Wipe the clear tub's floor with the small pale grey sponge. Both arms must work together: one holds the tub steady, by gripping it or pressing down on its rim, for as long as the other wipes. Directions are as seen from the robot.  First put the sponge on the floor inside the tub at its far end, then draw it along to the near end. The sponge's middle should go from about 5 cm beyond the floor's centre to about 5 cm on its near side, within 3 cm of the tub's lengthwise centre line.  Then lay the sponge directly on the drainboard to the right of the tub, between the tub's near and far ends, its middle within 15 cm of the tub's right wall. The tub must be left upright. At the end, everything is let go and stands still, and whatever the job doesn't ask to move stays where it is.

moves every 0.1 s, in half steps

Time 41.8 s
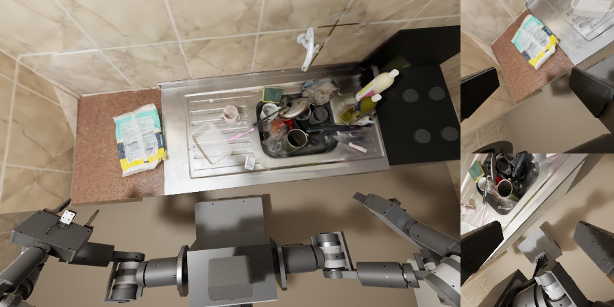C578 R612672248499595531578521441086e646646190 L369673245496583556585532458086e339666204

R496504506 L506504504500496498500
R487510509500496498500 L513508513499494494500
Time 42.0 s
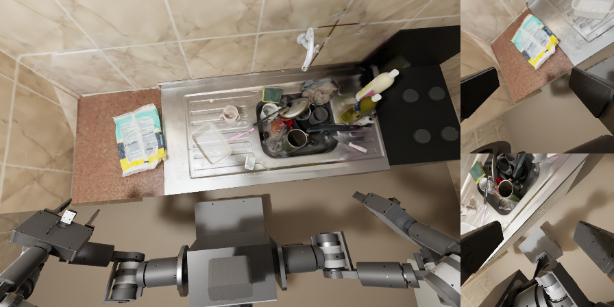C578 R612672249498595532578521441086e646646190 L370674246496583556586531460086e339667205

R476522524502492494500 L528518524497488488500
R467532537503490492500e481484490 L537526533497482484500e499500492
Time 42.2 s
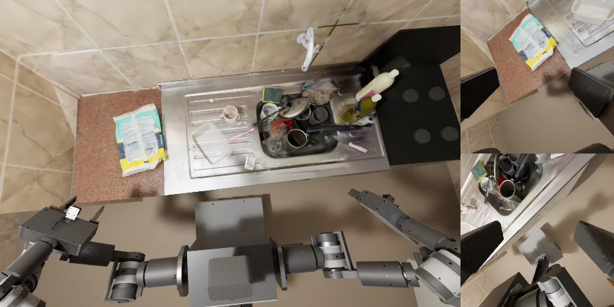C578 R609675252499594533580521443086e645645190 L373676249498584555590526464086e339667205

R455546554505488492500e472476496 L552536545496476480500e501500494
R444556566507486491500 L562542551496470474500
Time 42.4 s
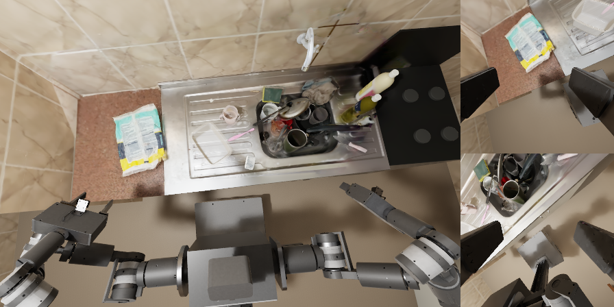C578 R604680259500593536582520447086e643643191 L379680254500585553595517474086e339667205

R440562573505484488500 L567548558496470472500
R437564575505484488500 L569550560494470471500
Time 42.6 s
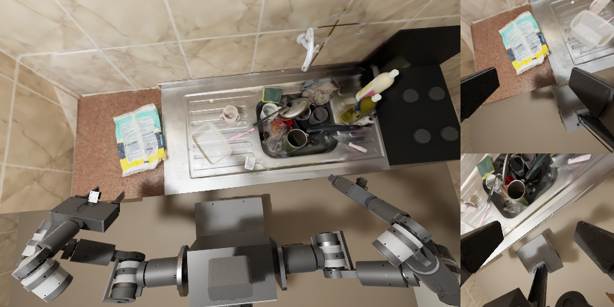C578 R598687267501593538586518452086e641641195 L386685260503585552599506485086e340668207

R437568577505484488500 L569550562494468471500
R437568577505484488500 L569550562494468471500
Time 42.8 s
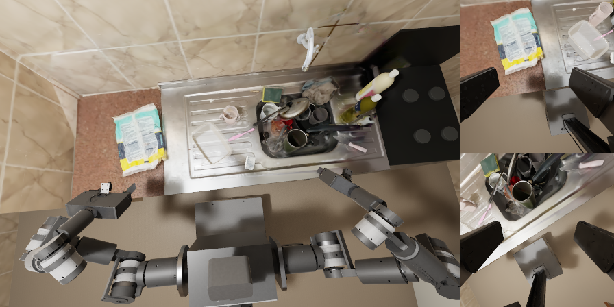C578 R592694276502591540589516457086e637638201 L394691266506586551600494497086e341668211

R434566573505484488500 L569548560494468471500
R432566569507484489500e439470555 L569548560494468471500
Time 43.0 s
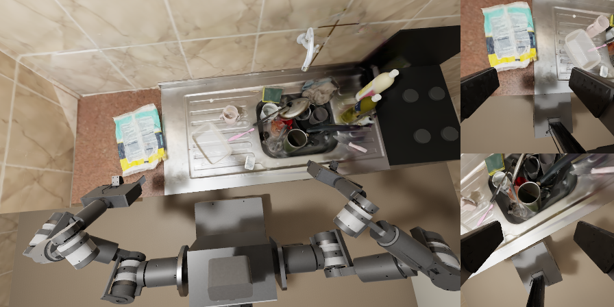C578 R585700285504590543592514463086e632635207 L401696272510586550598483510086e343668214

R427568554505484490500e432470550 L571550562496468472500
R420568539505486490500 L571550562496468472500
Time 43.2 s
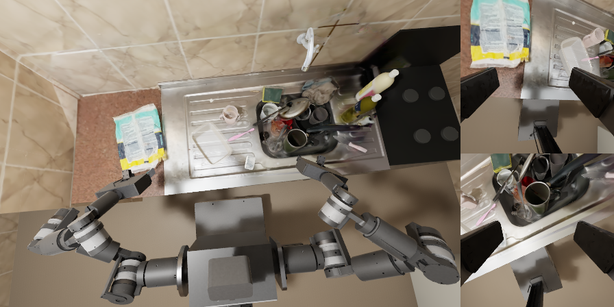C578 R577707290504589546594512468086e625632212 L409701279513586550594473522086e345669218

R412570519505488490494 L569550562494470471500
R405570502505486490494 L569550560494470471500e528520553
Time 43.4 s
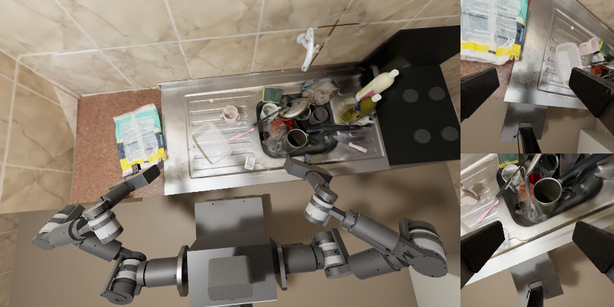C578 R567714292504588548595511472082e616630217 L416707285517585549587464534086e348670223

R400570492503486490495 L569550560494468471500e532524553
R399568485503488490500 L571552562496468472500
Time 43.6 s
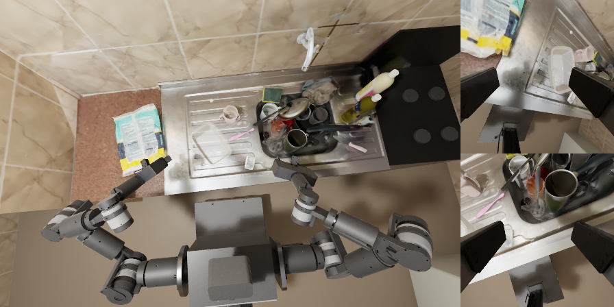C578 R557721292505587549597509476079e605628221 L423712291520584550577455545086e351673228

R399570483503488490500 L571552562496468472500
R399570483505488490500 L571550562494470471500
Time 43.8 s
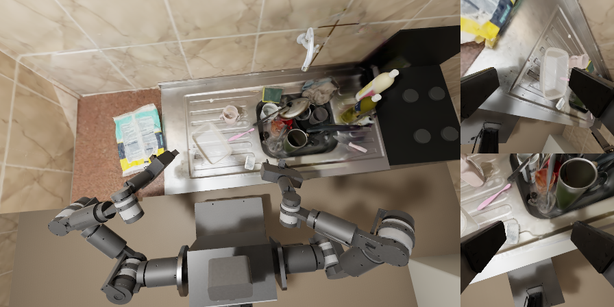C578 R546729291505586551598506479079e592627223 L431717298523583551566448555086e354674233

R401570484505488490500e365510505 L567548560494470473500
R403568484503488490500e371522503 L565548558496470474500
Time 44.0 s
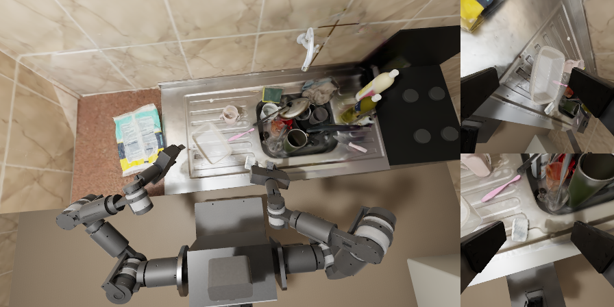C578 R535735290505585553599504484079e579629224 L438723304526581552553443563086e358676237

R421556485503490492500 L556540549498476478500
R435548486502492494500 L547534540497480484500
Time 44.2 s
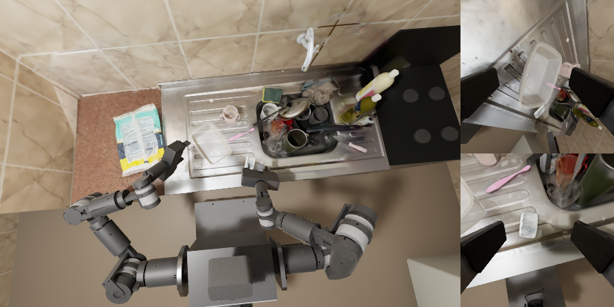C578 R527741289505584554599502486079e569631225 L443727308527580553542440568086e362679240

R457534490502494496500 L532522529499486490500
R473522490500496496500e476518518 L518514520501492494500e515520515
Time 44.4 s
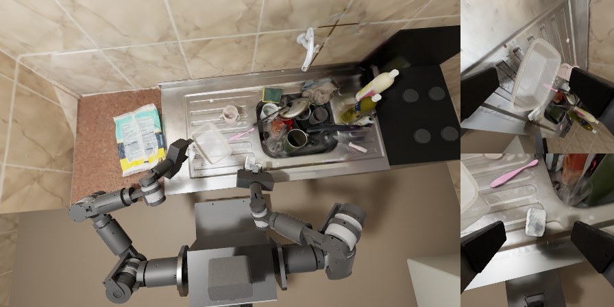C578 R523744288505584555599502488079e565633226 L446729311528579554537439570086e364680243

R489510493e494510520 L507504511e505516508
R497506494 L502502504
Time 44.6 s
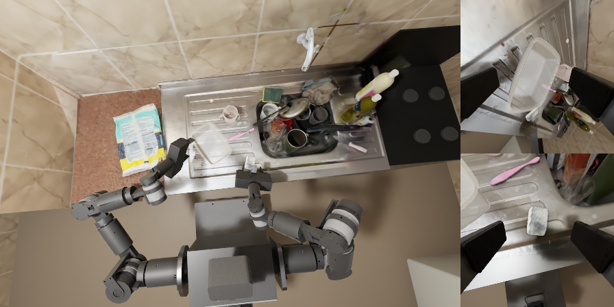C578 R522745288505584554599501489079e564634228 L447729311528579554535439571086e365682243

R500504496
R500502496
R501502494
R501502494
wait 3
R499510506506500499500
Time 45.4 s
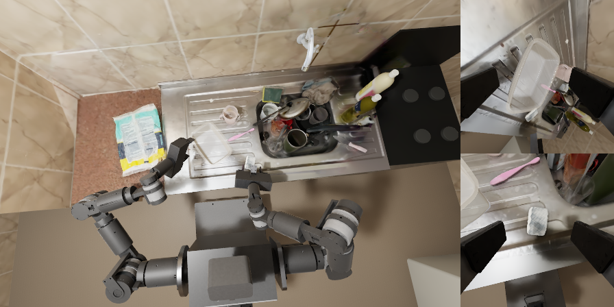C578 R522745288506583555599501488079e563634227 L447729312528579555535439571086e365682243

R501518514510498499500
R500540526518496498500e445524487
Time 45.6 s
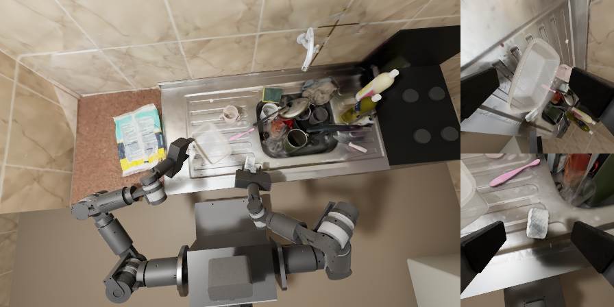C578 R522747290506580560599501488079e559636226 L447729312528579555535439571086e365682243

R499560536526496496500e427546504
R500564526521496494500
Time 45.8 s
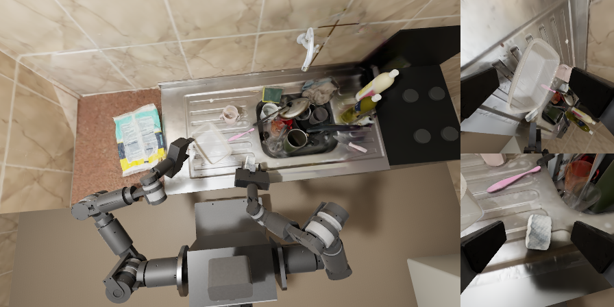C578 R522754294506574567599501489079e553641227 L447729312528579555535439571086e365682243

R501560514512496495500
R500544504e500542568
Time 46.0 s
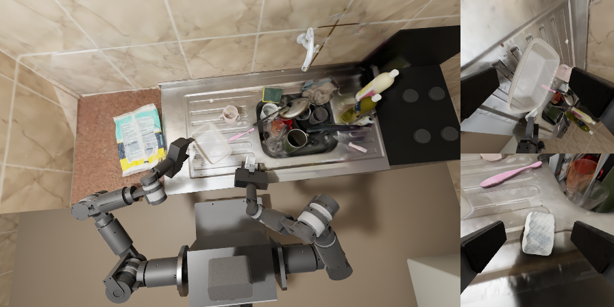C578 R522759295507571570600500490079e550646233 L447729312528579555535439571086e365682243

R498530498e510530553
R500514498
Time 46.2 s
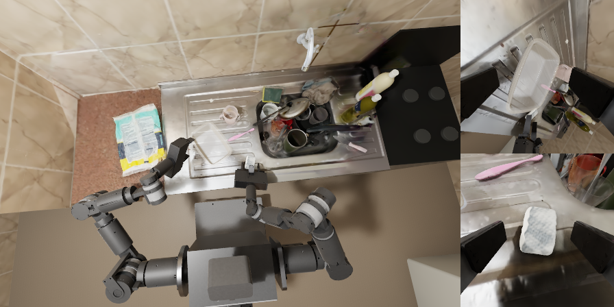C578 R522762295507572570600499491079e551648238 L447729312528579555535439571086e365682243

hold
hold
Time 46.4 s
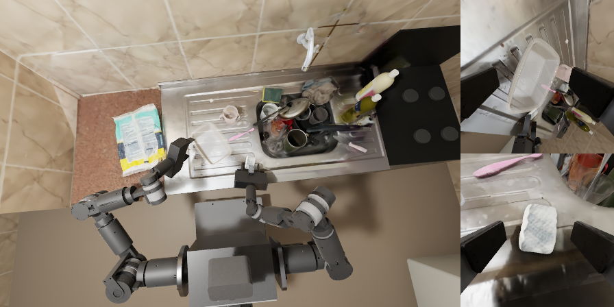C578 R522763295507572569600500491079e551649239 L447729312528579555535439571086e365682243

hold
R500500502
R498502502
R498504500e519516538
R498504502e526522548
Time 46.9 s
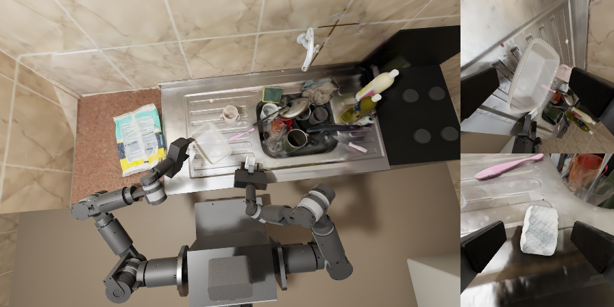C578 R522763295507571570600500491079e553650242 L447729312528579555535439571086e365682243

R500508502
R500506502498502502500
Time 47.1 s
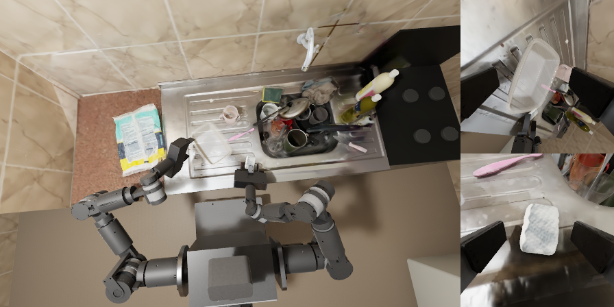C578 R522763295507572569600500491079e554652245 L447729312528579555535439571086e365682243

R500504502e519518532
R500504502e523524540
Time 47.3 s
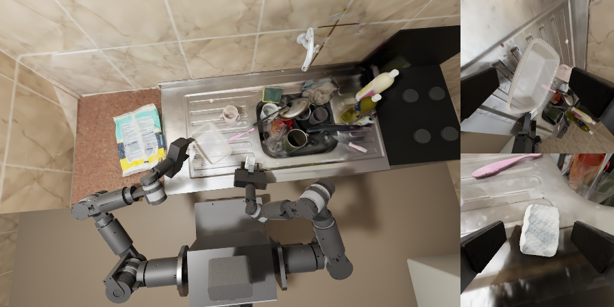C578 R522764295507572569599500490079e556653248 L447729312528579555535439571086e365682243

R500506500
R500506500
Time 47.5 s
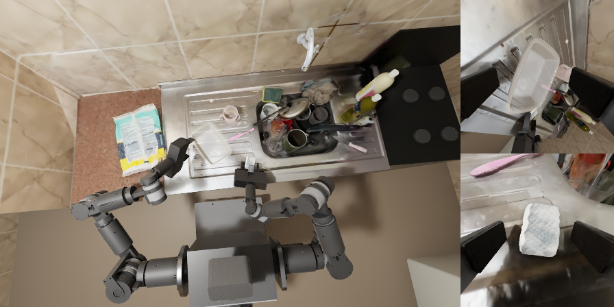C578 R522764295507572569599500490079e557655250 L447729312528579555535439571086e365682243

R500504500e512520525
R500504500e517526532
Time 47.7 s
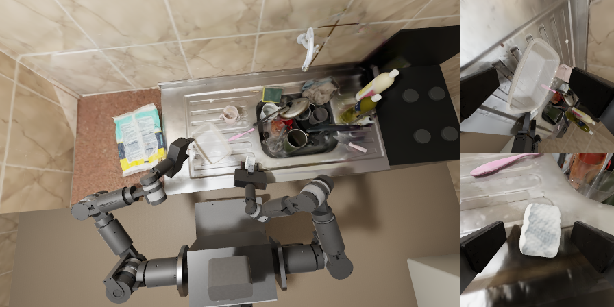C578 R522765296507572569599501490079e558657252 L447729312528579555535439571086e365682243

R500506500
R500506500
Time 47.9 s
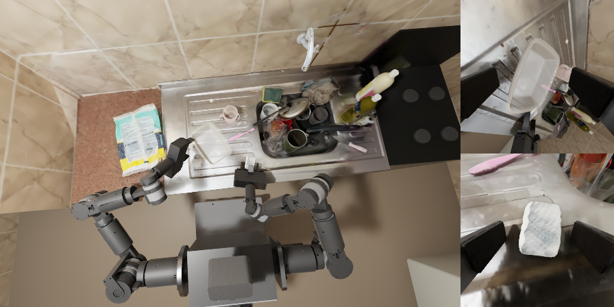C578 R522765295507572569599501490079e559658254 L447729312528579555535439571086e365682243

R500504500
R500504500e512524523
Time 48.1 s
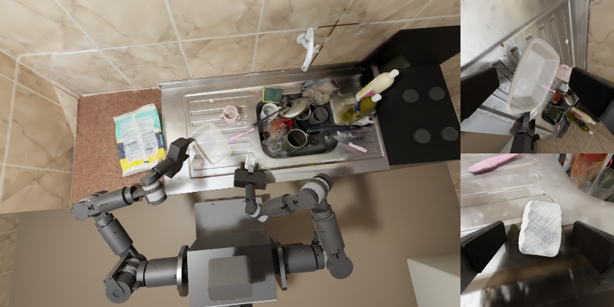C578 R522765295507572569599500490079e559659255 L447729312528579555535439571086e365682243

R500506500e516528529
R500508500
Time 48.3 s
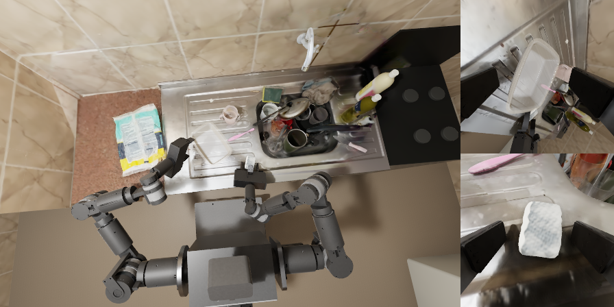C578 R522765296507571570600500490079e561662257 L447729312528579555535439571086e365682243

R500500500
R500500500
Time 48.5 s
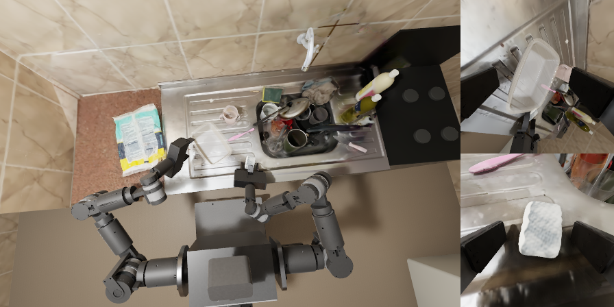C578 R522765296507571570600500490079e561662257 L447729312528579555535439571086e365682243

R500500500
R500498498
R500498498
hold
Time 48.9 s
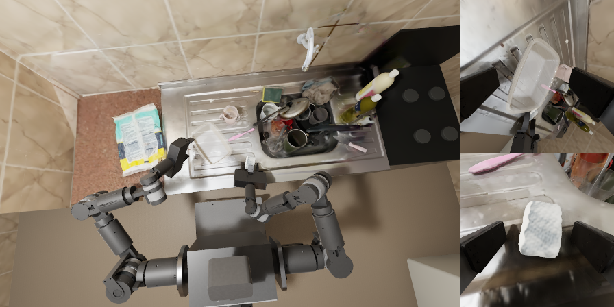C578 R522765296507572569600500490079e561662257 L447729312528579555535439571086e365682243

R500500498500500500491
R500500498500500500491
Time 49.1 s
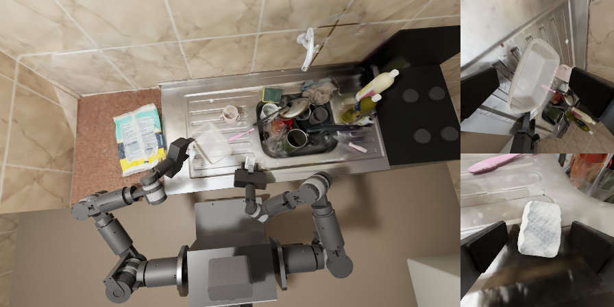C578 R522765295507572569600500490073e561662257 L447729312528579555535439571086e365682243

R500500500500500500481
R500500500500500500481
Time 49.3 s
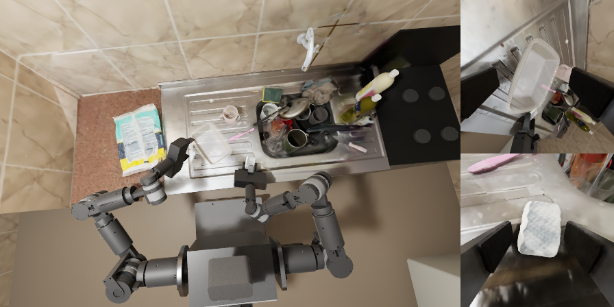C578 R522765295507572569600500490059e561662257 L447729312528579555535439571086e365682243

R500500500500500500481
R500500500500500500481
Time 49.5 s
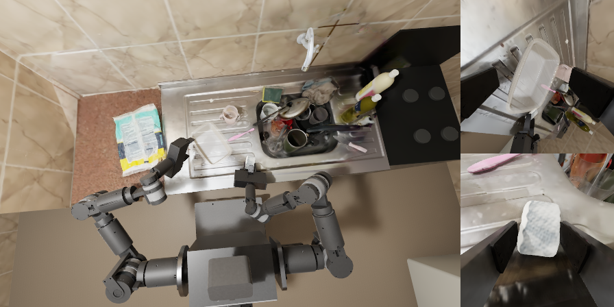C578 R522765295507572569599500490045e561661257 L447729312528579555535439571086e365682243

R500500500500500500481
R500500500500500500481
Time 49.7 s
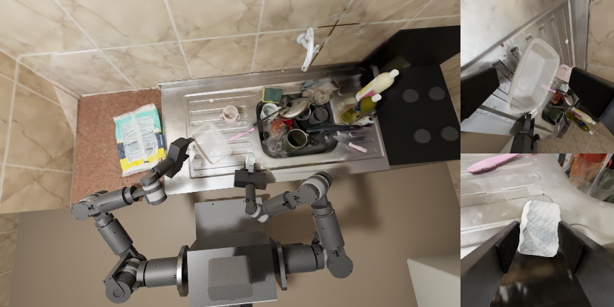C578 R522765295507572569599500490042e561661257 L447729312528579555535439571086e365682243

R500500500500500500491
R500500500500500500491
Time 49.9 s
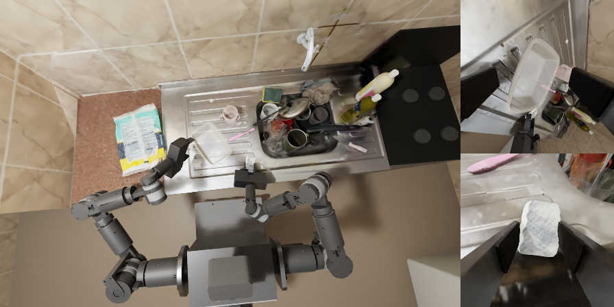C578 R522765295507572569599500490042e561661257 L447729312528579555535439571086e365682243

R500500500500500500491
hold
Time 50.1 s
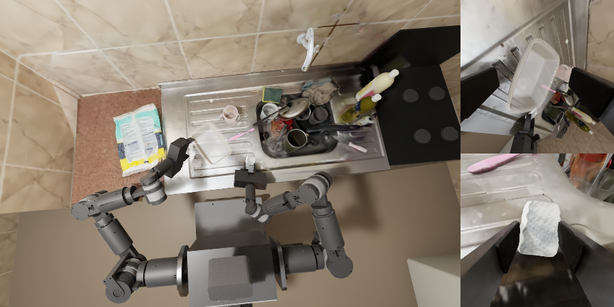C578 R522765295507572569599500490042e561661257 L447729312528579555535439571086e365682243

hold
hold
R500488500500496500490 L500500500500500500460
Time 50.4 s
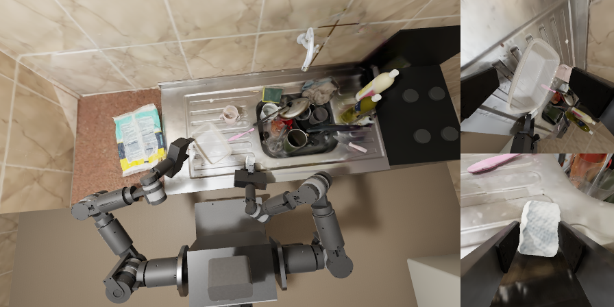C578 R522765295507572569600500490042e562661257 L447729312528579555535439571075e365682243

R500476500500492498490 L500500500500500500460
R498448502498484498490 L502502502500500500460
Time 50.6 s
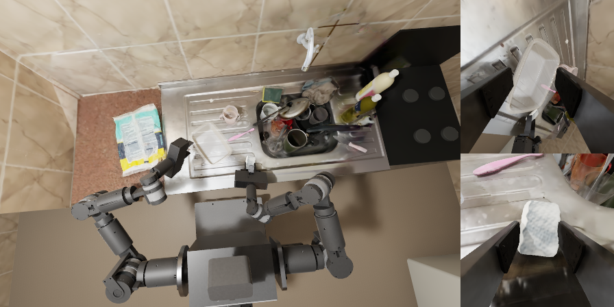C578 R522762295504572569600499495042e565658257 L447729312528579555535439571043e365682243

R496426502496478500490e575454496 L502506502500500500460
R481422512496472500490e579458497 L500510504500500500465
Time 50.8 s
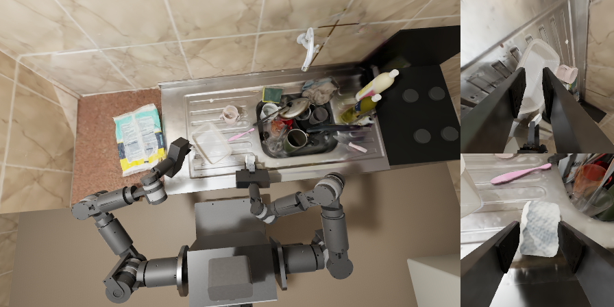C578 R521754295498574568600498504042e572654256 L447730312528579555536439571009e365682244

R468428521496468500490 L499512508500500500481
R443452535496468500490 L501514508
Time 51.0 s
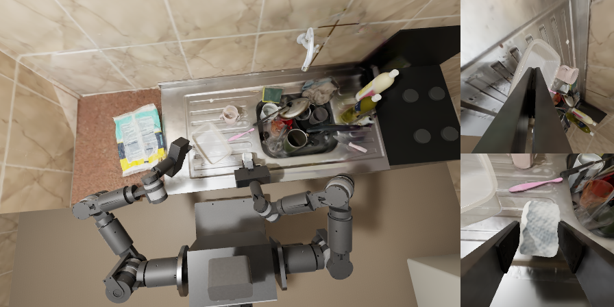C578 R516747298490574566598498517042e578651256 L447731313528579555535439571000e365683244

R424474546496468500490 L501516508
R412490549494466499490 L501516508
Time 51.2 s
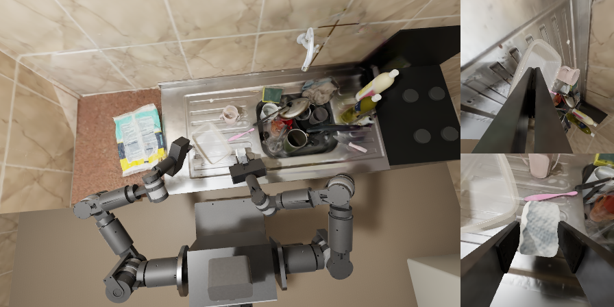C578 R508745304482575563595498530042e579652257 L447733314528579555535439571000e365683244

R405496552494468499490 L501516510
R403500554494468499490 L501516510
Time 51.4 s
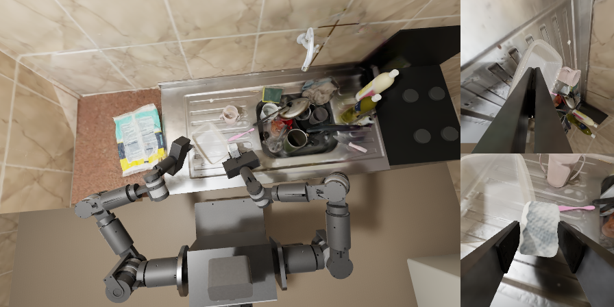C578 R498744310475577559591497541042e578656260 L447734315528579555535439571000e366684245

R401500552494468499490 L501514508
R401500552494468499490e453540512 L501514508500502498500
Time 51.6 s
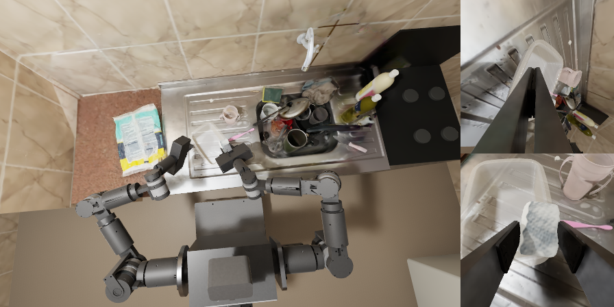C578 R487744316469578554585497553042e574661262 L448736316528579555536439570000e366685245

R401502550494468499490e443544509 L499516508
R414500543494472499490 L499514508
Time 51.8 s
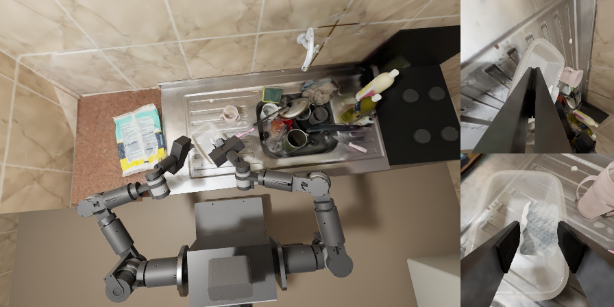C578 R477743322463579549578497563042e568665263 L448738316529579555536438570000e365686245

R427502534494476499490 L499512508
R452504520494486499490 L502508504
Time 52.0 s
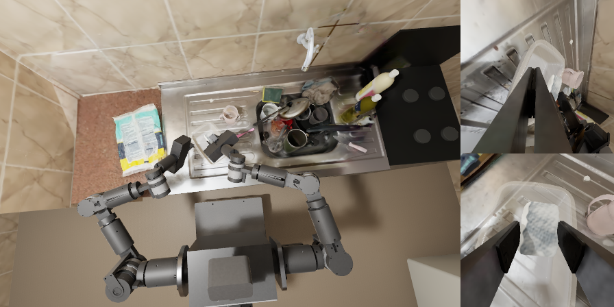C578 R471743325460580545573498568042e563671264 L447739317529579555535438570000e365687245

R471504510496492502490e465506487 L502506502
R488500503e479490486
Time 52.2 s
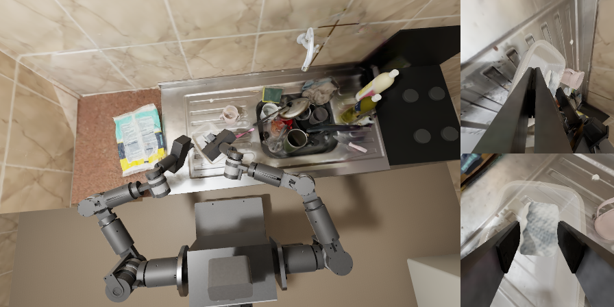C578 R469745326459580543571499570042e560672263 L447739317529579555535438570000e366687245

R496496502
hold
